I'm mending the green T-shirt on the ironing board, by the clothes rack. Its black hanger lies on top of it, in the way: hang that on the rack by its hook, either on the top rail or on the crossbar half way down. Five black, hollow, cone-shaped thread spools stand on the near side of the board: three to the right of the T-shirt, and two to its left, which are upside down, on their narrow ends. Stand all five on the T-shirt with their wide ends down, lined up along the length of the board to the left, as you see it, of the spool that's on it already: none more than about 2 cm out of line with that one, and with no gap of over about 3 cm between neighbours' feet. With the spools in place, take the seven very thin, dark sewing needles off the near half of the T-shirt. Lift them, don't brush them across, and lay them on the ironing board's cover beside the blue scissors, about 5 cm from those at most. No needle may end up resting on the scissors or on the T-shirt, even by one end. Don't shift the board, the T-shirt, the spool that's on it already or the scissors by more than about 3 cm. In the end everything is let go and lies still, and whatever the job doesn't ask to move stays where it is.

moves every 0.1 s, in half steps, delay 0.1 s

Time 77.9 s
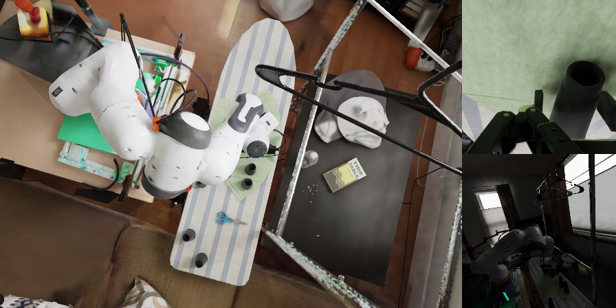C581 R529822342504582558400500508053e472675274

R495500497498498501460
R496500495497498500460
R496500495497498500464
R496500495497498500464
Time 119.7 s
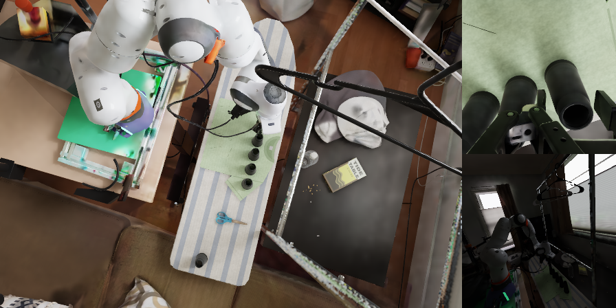C581 R537805327500600499563501577050e478644346

R492406496
R481374489
R463392466506502501500
R445424446507502502500
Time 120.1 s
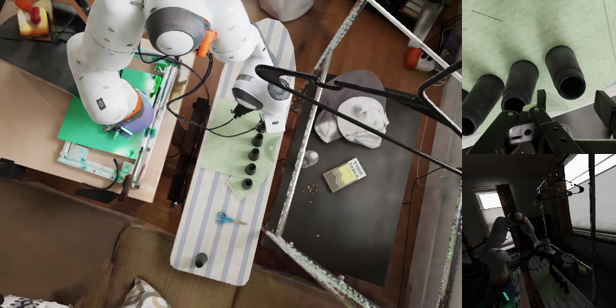C581 R539793324501600497563502577050e473639345

R432460429507502502500
R440484440505498503500
R445494436504496502500
R451494431503494500500
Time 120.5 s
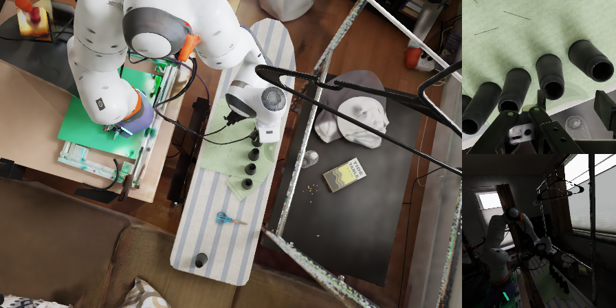C581 R532789314499600499566501575050e468633340

R452494423504494499500
R462492436503494498500
R463490433503496498500
R463490433502496496500
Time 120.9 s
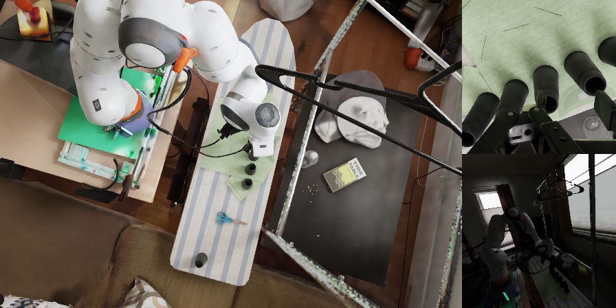C581 R526789303498600499565502576050e468632335

R458492424502496496500
R465492439503496495500e485486451
R463492433503496495500e482486448
R461492431503494495500
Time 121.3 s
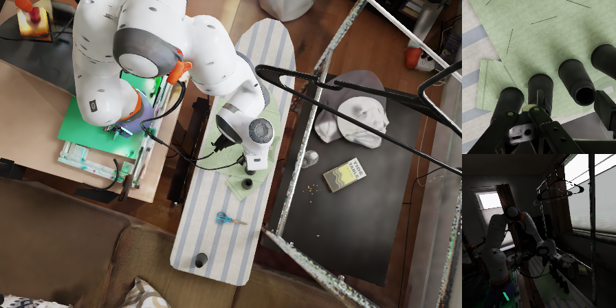C581 R521790292498600499566502575050e468632330

R459492425502494496500
R467492442502494496500
R466492440502494496500
R465492436502494496500
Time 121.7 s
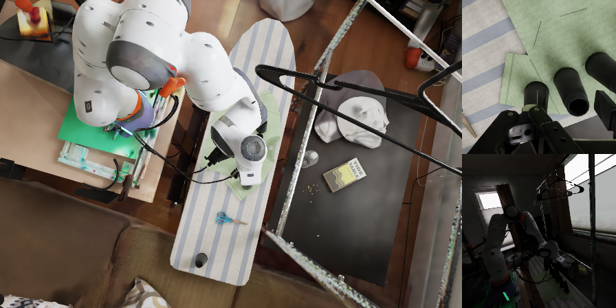C581 R515790280498600499565502576050e467631323

R459494425502494496500
R466494438501496494500
R465494433501496494500
R467494432501496494500
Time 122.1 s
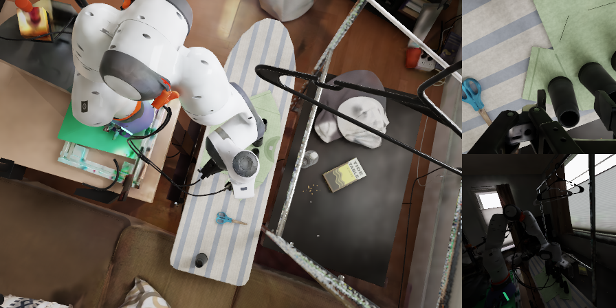C581 R510789269498600499565502576050e466631318

R465496423502496496500
R475496436502496496500
R476498430502496496500
R475500426502494496500
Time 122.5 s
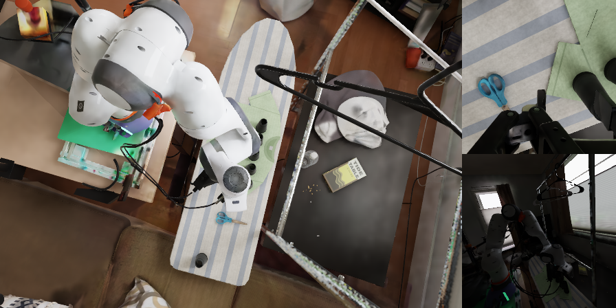C581 R505789260498600499565502576050e465631313

R470502417502494496500
R474504431503496498500
R472508428503496498505
R472510425504496499505
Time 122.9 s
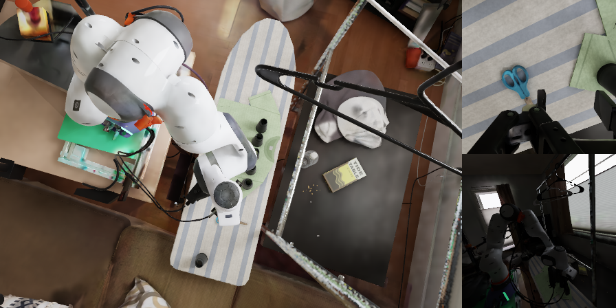C581 R500788250499600499565501576051e464632308

R469510415504496499500
R476510430e495516451
R475510426e493518449
R474510424503494498500
